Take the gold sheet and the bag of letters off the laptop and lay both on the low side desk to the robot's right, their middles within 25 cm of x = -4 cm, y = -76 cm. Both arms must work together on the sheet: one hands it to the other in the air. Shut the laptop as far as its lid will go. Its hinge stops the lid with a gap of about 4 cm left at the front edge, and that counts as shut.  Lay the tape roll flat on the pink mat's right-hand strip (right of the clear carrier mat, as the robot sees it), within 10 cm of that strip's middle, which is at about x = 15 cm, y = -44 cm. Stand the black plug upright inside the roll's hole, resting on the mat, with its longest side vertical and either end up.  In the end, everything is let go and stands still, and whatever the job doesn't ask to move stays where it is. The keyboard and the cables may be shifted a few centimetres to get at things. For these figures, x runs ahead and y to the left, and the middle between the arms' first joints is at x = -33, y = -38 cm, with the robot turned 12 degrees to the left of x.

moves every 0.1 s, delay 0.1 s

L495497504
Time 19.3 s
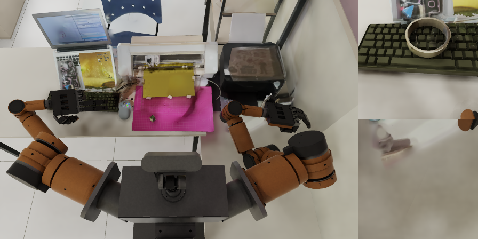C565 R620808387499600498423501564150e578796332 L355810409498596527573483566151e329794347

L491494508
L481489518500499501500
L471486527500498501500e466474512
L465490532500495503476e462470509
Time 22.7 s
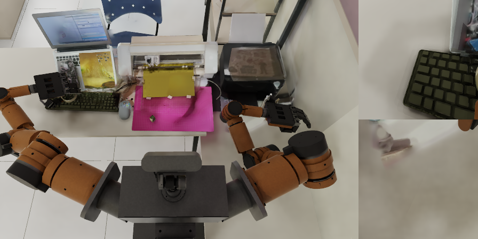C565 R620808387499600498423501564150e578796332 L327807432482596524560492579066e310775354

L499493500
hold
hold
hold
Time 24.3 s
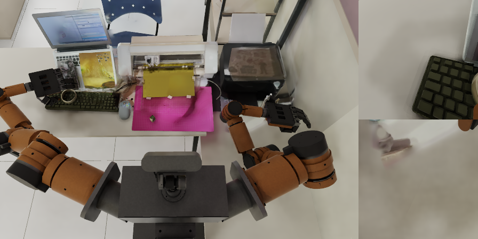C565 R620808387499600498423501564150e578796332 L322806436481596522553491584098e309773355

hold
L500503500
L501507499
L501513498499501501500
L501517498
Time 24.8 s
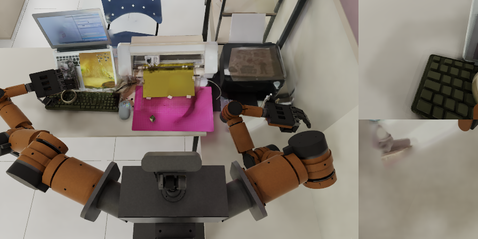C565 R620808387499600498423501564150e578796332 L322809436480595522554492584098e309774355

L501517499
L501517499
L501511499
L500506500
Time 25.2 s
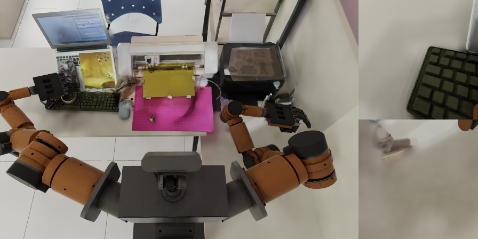C565 R620808387499600498423501564150e578796332 L322816435480596522554492584098e310775355

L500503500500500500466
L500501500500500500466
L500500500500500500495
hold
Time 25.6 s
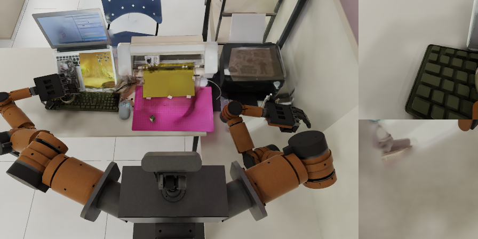C565 R620808387499600498423501564150e578796332 L322816435480596522554492584065e311775355

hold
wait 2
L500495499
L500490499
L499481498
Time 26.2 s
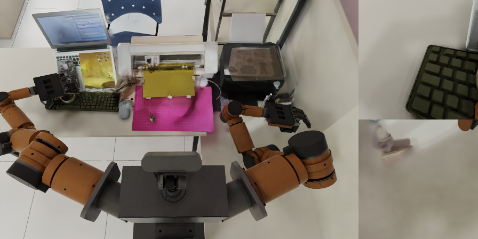C565 R620808387499600498423501564150e578796332 L322814435480596522554492584066e310775355

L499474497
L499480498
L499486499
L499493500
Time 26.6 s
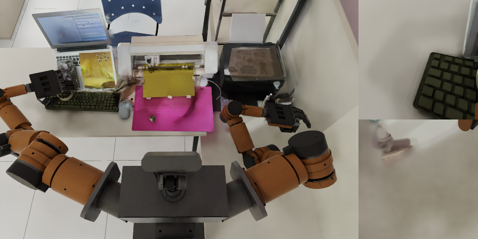C565 R620808387499600498423501564150e578796332 L322806434480596522554492584066e308774354

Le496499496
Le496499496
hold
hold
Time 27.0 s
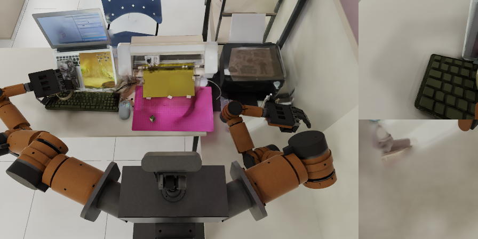C565 R620808387499600498423501564150e578796332 L322805434480596522554492584066e307774353

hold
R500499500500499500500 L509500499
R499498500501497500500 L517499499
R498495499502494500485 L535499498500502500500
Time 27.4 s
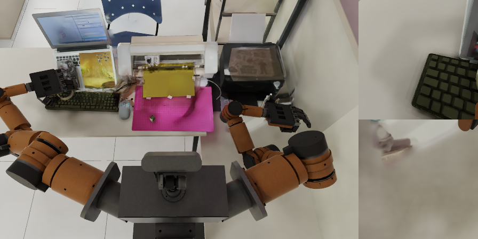C565 R620807387500600498422501562150e579796331 L325805434480596522554492584066e309777352

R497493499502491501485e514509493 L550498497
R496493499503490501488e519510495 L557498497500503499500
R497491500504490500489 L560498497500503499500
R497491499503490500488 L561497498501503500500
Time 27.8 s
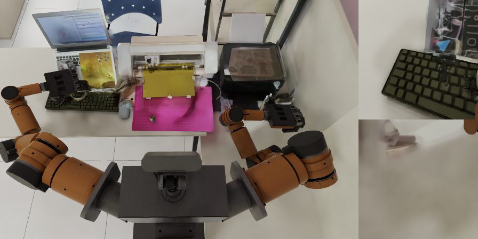C565 R618804387498600502414497551123e583799327 L349804433482596521557493582066e317784350

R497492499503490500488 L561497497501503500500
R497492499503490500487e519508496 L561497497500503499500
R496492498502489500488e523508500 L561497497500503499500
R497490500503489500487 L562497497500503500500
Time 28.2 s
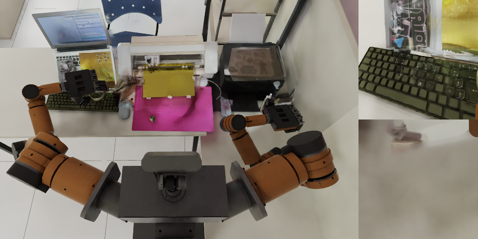C565 R617801387497600506407495537099e588802323 L375803432483596522560492580066e327790350

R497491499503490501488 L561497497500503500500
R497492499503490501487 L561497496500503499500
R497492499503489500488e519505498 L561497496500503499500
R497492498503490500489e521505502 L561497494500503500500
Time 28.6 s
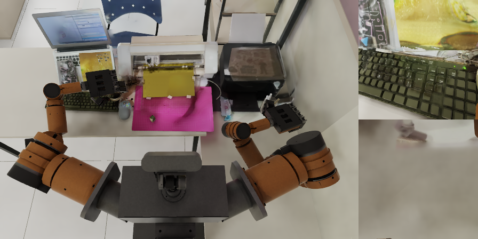C565 R616797386495599509403493521075e594804320 L401802431484596522563493577066e339793352

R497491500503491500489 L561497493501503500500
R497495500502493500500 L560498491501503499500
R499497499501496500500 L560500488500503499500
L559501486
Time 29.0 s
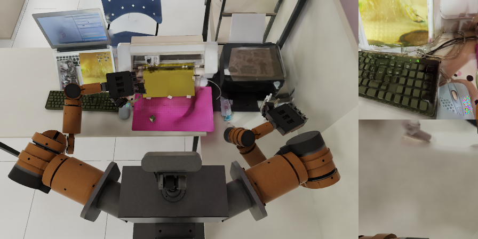C565 R615795386494599512401492512065e599805320 L427802427485596523566492575065e353795353

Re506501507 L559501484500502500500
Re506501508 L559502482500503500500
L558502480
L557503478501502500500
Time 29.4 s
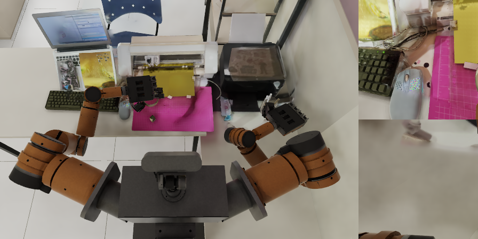C565 R615795386494599512401492511065e600805321 L452803421485596523567493573065e368795351

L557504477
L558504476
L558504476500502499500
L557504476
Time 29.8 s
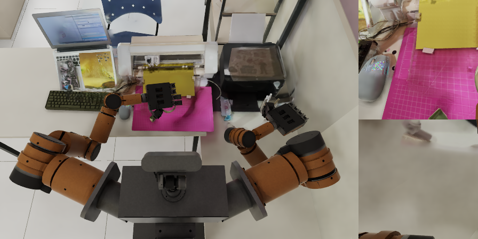C565 R615795386494599512401492511065e600805321 L477805411485596525569492572065e382794346

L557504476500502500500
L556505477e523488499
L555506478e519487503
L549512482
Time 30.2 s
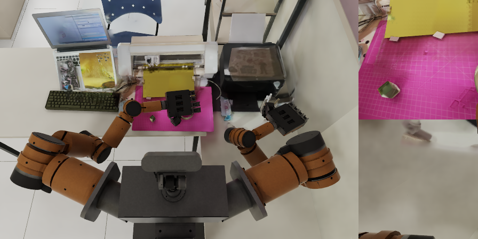C565 R615795386494599512401492511065e600805321 L500808403486596525570492571065e394790343

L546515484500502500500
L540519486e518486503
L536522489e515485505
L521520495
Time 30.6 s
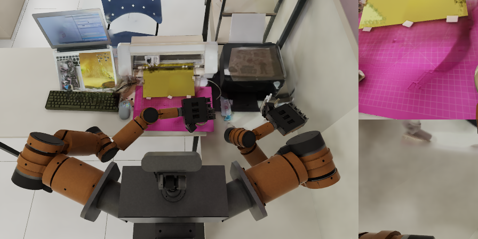C565 R615795386494599512401492511065e600805321 L518816398486595527571491570065e402785342

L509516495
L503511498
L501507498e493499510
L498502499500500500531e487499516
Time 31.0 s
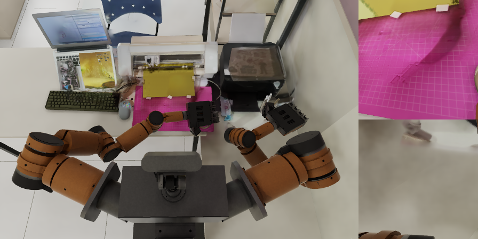C565 R615795386494599512401492511064e600805321 L521821397486596525571492570065e404783343

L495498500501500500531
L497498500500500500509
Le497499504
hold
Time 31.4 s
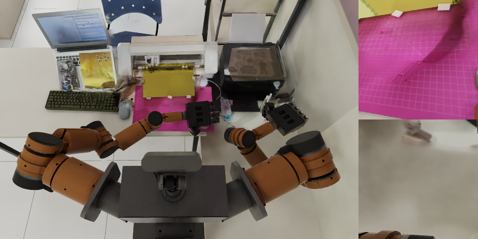C565 R615795386494599512401492511064e600805321 L520820397486596525571492570093e401783346

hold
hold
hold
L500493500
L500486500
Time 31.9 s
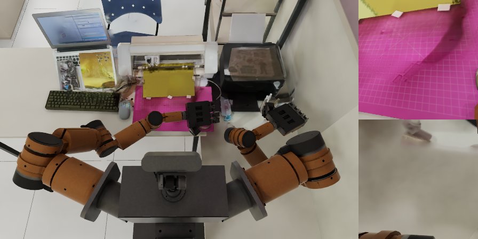C565 R615795386494599512401492511064e600805321 L520820396486596524571492570093e400782349

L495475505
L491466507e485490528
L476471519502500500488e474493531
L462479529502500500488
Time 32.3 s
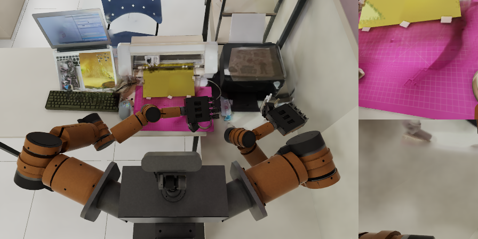C565 R615795386494599512401492511064e600805321 L514808400487596525571492570082e393780356

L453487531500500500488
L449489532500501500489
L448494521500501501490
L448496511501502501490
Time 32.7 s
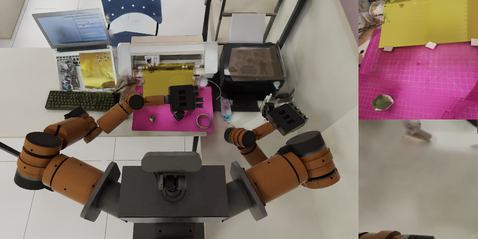C565 R615795386494599512401492511064e600805321 L494803411487596525572492569060e377781364

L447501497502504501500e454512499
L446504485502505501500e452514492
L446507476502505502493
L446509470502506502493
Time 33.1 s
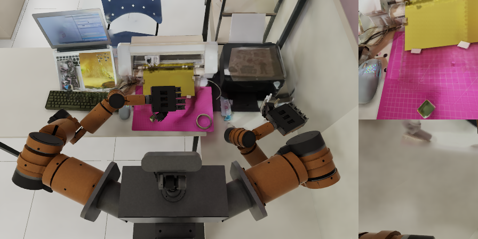C565 R615795386494599512401492511064e600805321 L471803405487595529577491564053e356785363

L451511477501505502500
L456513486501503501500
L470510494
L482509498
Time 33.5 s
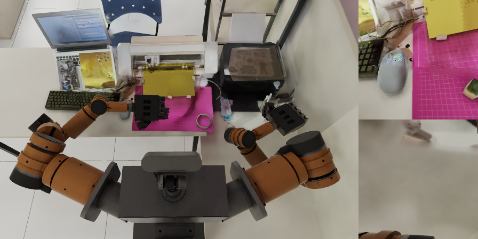C565 R615795386494599512401492511064e600805321 L453807398488594531580491559052e339786358

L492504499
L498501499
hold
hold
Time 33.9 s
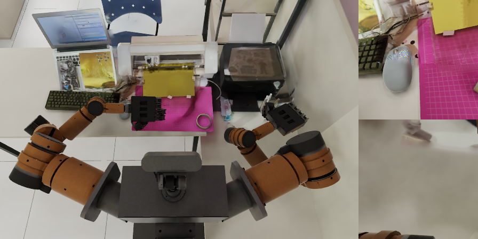C565 R615795386494599512401492511064e600805321 L451808398488594531580491559052e336786357

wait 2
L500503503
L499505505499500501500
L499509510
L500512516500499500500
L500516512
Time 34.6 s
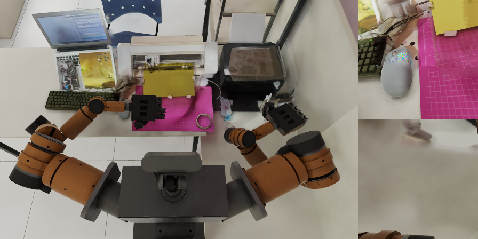C565 R615795386494599512401492511064e600805321 L451812403487594531580492560052e338787356

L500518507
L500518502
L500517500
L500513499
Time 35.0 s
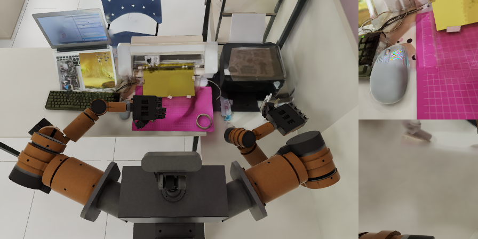C565 R615795386494599512401492511064e600805321 L451819405487594531580492560052e340790354

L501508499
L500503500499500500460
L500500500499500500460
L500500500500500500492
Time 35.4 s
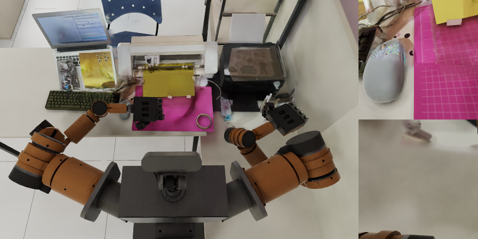C565 R615795386494599512401492511064e600805321 L451821404487595530580492560012e340791353

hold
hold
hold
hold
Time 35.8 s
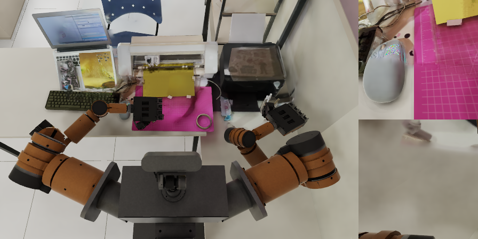C565 R615795386494599512401492511064e600805321 L451821404487594530580492560005e340791353

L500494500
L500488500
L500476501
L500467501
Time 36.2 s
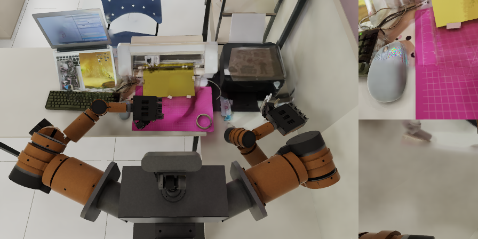C565 R615795386494599512401492511064e600805321 L451816404487595529580493560005e339789355

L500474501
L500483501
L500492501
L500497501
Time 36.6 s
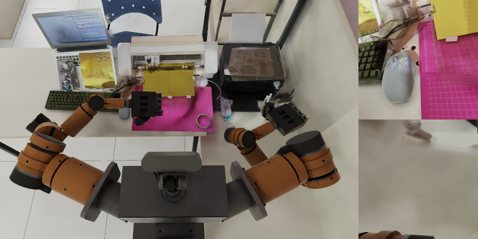C565 R615795386494599512401492511064e600805321 L451808404487595530580492560005e339785360

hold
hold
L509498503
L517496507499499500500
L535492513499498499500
